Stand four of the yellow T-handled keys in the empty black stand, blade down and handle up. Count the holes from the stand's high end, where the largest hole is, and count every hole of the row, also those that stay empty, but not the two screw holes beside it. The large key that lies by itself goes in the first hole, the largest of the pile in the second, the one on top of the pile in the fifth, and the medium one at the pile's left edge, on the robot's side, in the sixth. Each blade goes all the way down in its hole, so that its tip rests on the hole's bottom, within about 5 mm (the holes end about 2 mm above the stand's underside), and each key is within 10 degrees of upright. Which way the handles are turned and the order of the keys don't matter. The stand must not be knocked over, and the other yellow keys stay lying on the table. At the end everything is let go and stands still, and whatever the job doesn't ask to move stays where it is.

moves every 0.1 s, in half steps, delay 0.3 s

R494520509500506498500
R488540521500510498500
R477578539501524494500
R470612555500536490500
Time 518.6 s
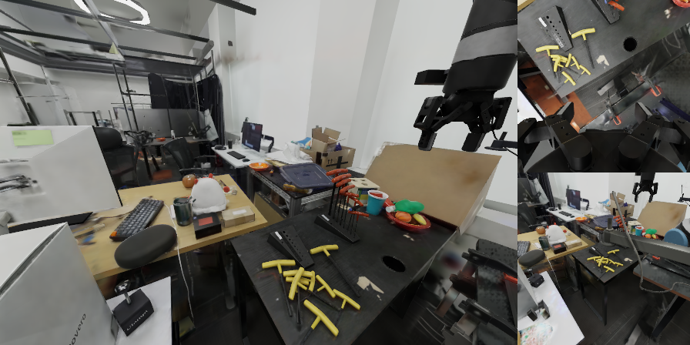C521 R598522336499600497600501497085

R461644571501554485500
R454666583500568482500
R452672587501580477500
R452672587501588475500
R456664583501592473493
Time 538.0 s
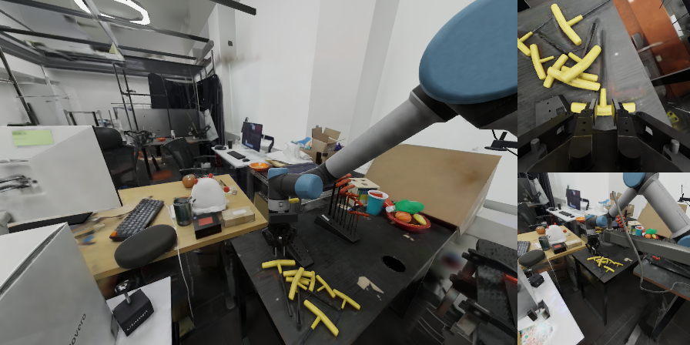C521 R519625364503595468401500490022

R500556480
R499542484
R493528487
R492520489
R490516492
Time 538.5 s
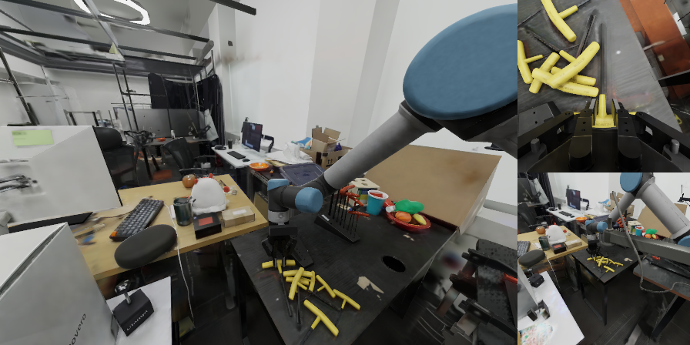C521 R519635361503595469401500490022

R491514494
R493514493
R494516493
R495514495
R497510496
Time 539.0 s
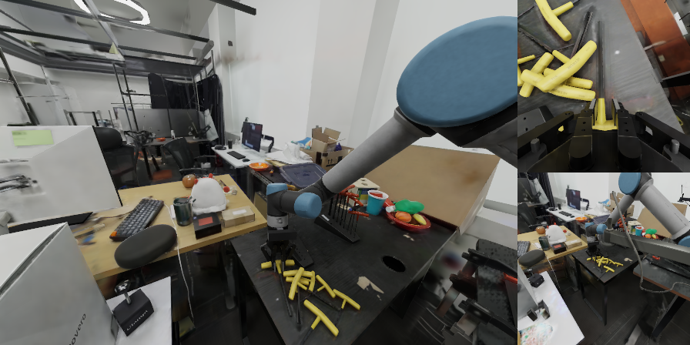C521 R518638360503595468401500490022

R499508496
R500504498
hold
hold
hold
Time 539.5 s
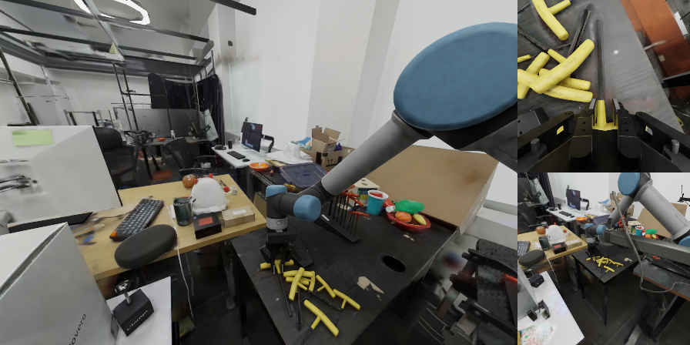C521 R517640359503595468401500490022

R500502500500500500478
R498500500500500500478
R500500500500500500478
hold
R500478502500500500485
R500454502500500500488
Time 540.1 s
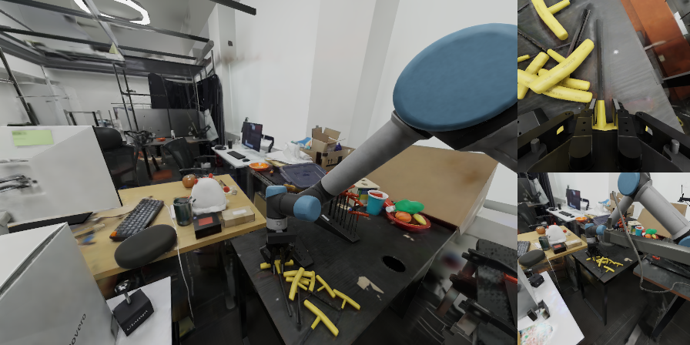C521 R517640359503595468401500490015

R503412514515496505488
R504374528531494510488
R508348549552488516490
R513334565571486520490
R520336578582484524490
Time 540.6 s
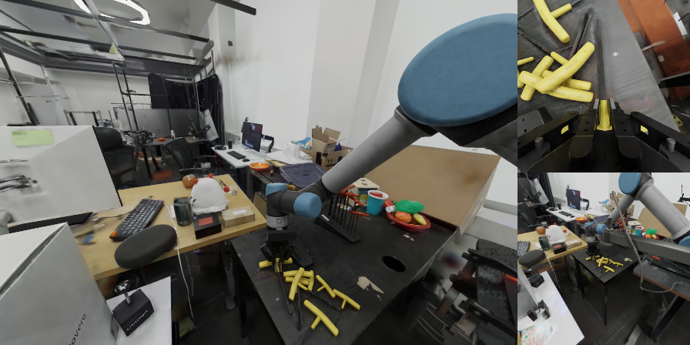C521 R517636359503595470401500490012

R525342585591482526490
R534356585593482528490
R540366586596480529490
R545382583596482529490
R551394579596482529490
